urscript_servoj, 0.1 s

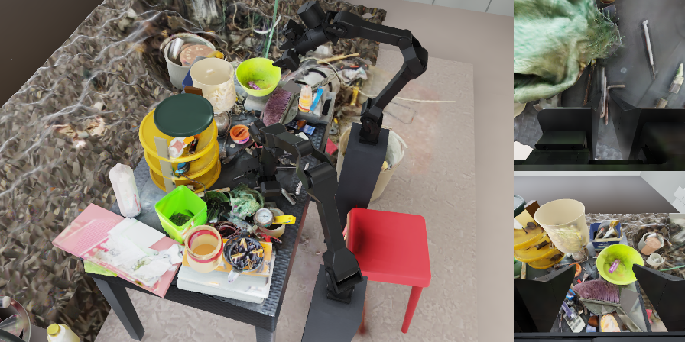R joints 0 69 74 -43 0 -1, 354 -311 288, 78 -1 -63, 0 -100 1, 86. L joints -46 126 95 -57 -8 -73, 308 21 13, 12 7 -99, 45 -89 -1, 8. Camera 79 850 1157, 18 -60 -78, -96 -29 0
servoj([0.0009, 1.2097, 1.2871, -0.7541, 0.0064, -0.0120]) # right
rq_move(0) # right
servoj([-0.8094, 2.1965, 1.6507, -0.9961, -0.1368, -1.2746]) # left
rq_move(231) # left

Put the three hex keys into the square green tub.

servoj([-0.8092, 2.1742, 1.6815, -1.0473, -0.1367, -1.2686]) # left
rq_move(255) # left
